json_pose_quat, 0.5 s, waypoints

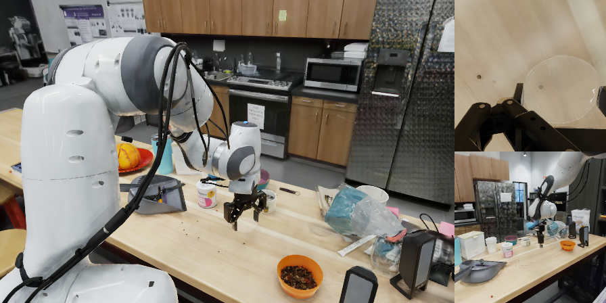R 532 -8 58, -2 1 -100, 84 -55 -2, 78. Camera -152 -312 679, 80 42 -43, 45 -89 -3
{"arm": {"position": [0.532, -0.008, 0.058], "rotation": [0.007, -0.880, -0.475, 0.006], "gripper": 0.078}}

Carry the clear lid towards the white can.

{"arm": {"position": [0.540, 0.073, 0.039], "rotation": [0.000, -0.926, -0.377, 0.001], "gripper": 0.038}}
